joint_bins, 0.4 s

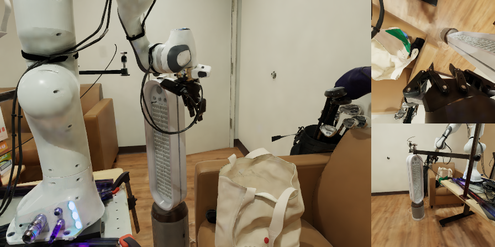R joints 3 4 31 -141 -3 159 21, 447 311 227, 19 15 -97, -25 96 10, 52. Camera 118 -634 507, 27 92 -29, 95 -30 -3

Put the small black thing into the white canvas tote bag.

132 142 108 113 98 162 163 165
